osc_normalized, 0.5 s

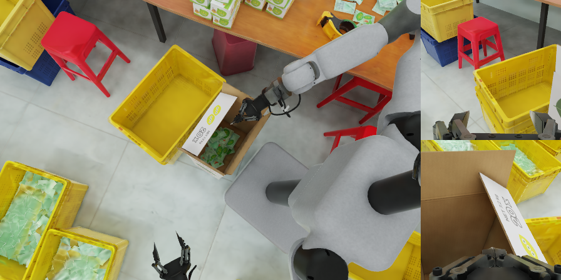R 400 -14 147, 29 66 -69, 96 -20 21, 0. L 313 444 228, 77 -30 -56, -40 -92 -6, 74. Camera 305 228 1072, 12 -15 -98, -77 -64 0

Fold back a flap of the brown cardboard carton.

[0.152, -0.010, -0.354, -0.168, -0.243, 0.223, 1.00, 0.118, 0.036, -0.113, 0.140, -0.107, -0.079, -0.10]
